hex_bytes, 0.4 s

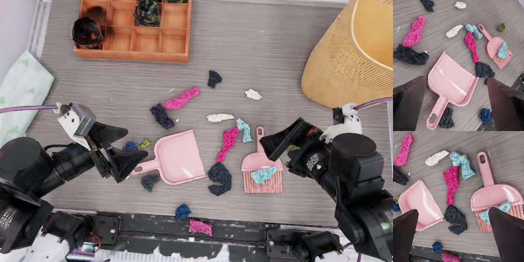R 192 575 71, -23 72 66, 83 50 -25, 88. L -138 537 76, 76 33 56, 65 -43 -63, 76. Camera 751, 0 98 18, 100 0 0

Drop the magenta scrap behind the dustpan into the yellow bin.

6AE759A275995807DC00063A78172A7126F3A6943F
